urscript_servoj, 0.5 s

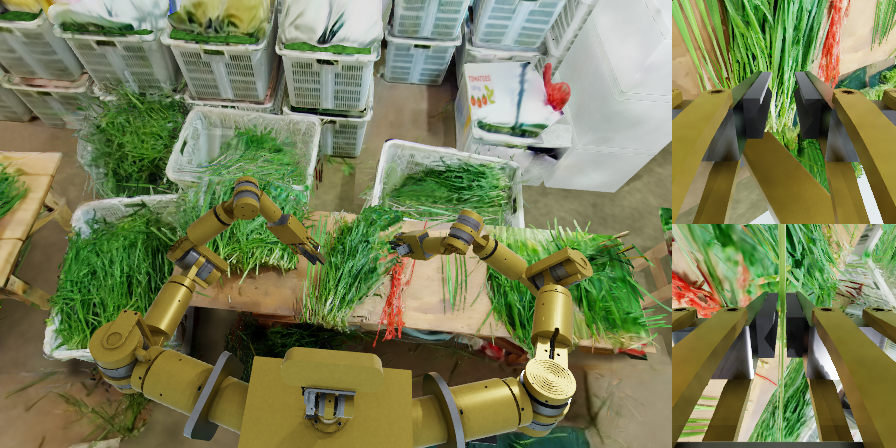R joints -23 53 36 -101 57 89 -57, 525 -179 192, 43 30 -85, 71 47 52, 6. L joints 15 81 -44 -75 -78 99 -64, 424 75 231, -11 -50 -86, -13 -85 51, 18. Camera -128 2 1420, 50 2 -86, 8 -100 3
servoj([-0.3996, 0.9314, 0.6227, -1.7646, 0.9907, 1.5469, -0.9913]) # right
rq_move(239) # right
servoj([0.2581, 1.4107, -0.7657, -1.3078, -1.3645, 1.7206, -1.1086]) # left
rq_move(203) # left

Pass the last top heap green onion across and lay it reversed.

servoj([-0.3462, 1.0098, 0.7381, -1.3301, 0.8654, 1.8970, -0.5357]) # right
rq_move(253) # right
servoj([0.1267, 1.4243, -0.6580, -1.4426, -1.3858, 1.9947, -1.4132]) # left
rq_move(201) # left
